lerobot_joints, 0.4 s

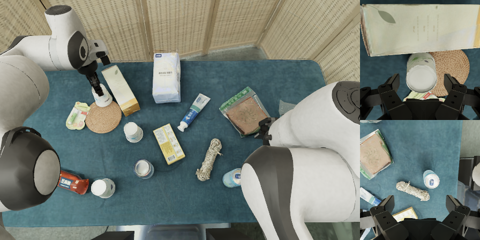R joints -1 -42 0 -153 0 111 45, 327 -259 320, 0 0 -100, -100 2 0, 85. L joints 2 40 0 -88 0 117 20, 655 276 98, -20 -1 -98, -88 -45 18, 73. Camera 230 -35 876, 33 -2 -94, -3 -100 2
{"right_j1.pos": -1.1, "right_j2.pos": -41.7, "right_j3.pos": 0.0, "right_j4.pos": -153.2, "right_j5.pos": -0.4, "right_j6.pos": 111.5, "right_j7.pos": 45.2, "right_grip.pos": 100, "left_j1.pos": 2.3, "left_j2.pos": 39.9, "left_j3.pos": 0.0, "left_j4.pos": -88.4, "left_j5.pos": 0.1, "left_j6.pos": 117.1, "left_j7.pos": 20.5, "left_grip.pos": 85}

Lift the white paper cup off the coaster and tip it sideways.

{"right_j1.pos": -1.1, "right_j2.pos": -41.7, "right_j3.pos": 0.0, "right_j4.pos": -153.2, "right_j5.pos": -0.4, "right_j6.pos": 111.5, "right_j7.pos": 45.2, "right_grip.pos": 100, "left_j1.pos": 2.3, "left_j2.pos": 40.8, "left_j3.pos": 0.0, "left_j4.pos": -88.5, "left_j5.pos": 0.1, "left_j6.pos": 117.9, "left_j7.pos": 20.5, "left_grip.pos": 67}
